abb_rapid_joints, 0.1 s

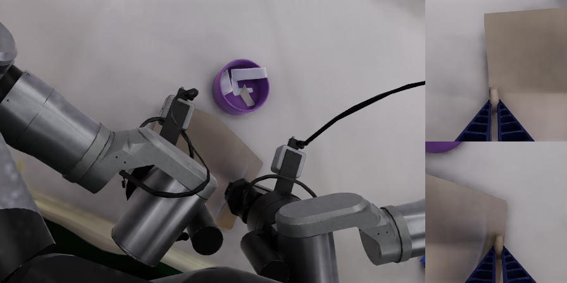R joints -72 -32 103 -125 -30 85 35, 237 -68 18, 40 -1 -92, -3 -100 0, 9. L joints -52 48 -91 -131 18 85 -14, 244 119 18, 40 -2 -91, -4 -100 0, 9. Camera 87 248 840, 24 -26 -94, 28 -91 32
T_ROB_R: MoveAbsJ [-71.8,-31.7,102.9,-124.6,-29.7,85.4,34.8], vmax, fine, tool0;
T_ROB_R: g_MoveTo 9.0;
T_ROB_L: MoveAbsJ [-51.8,47.6,-90.7,-131.0,17.5,85.4,-14.0], vmax, fine, tool0;
T_ROB_L: g_MoveTo 8.8;

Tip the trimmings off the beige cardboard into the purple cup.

T_ROB_R: MoveAbsJ [-71.6,-31.9,103.0,-124.8,-29.4,85.5,34.8], vmax, fine, tool0;
T_ROB_R: g_MoveTo 30.4;
T_ROB_L: MoveAbsJ [-51.5,47.7,-90.6,-130.8,17.4,85.4,-14.2], vmax, fine, tool0;
T_ROB_L: g_MoveTo 30.2;
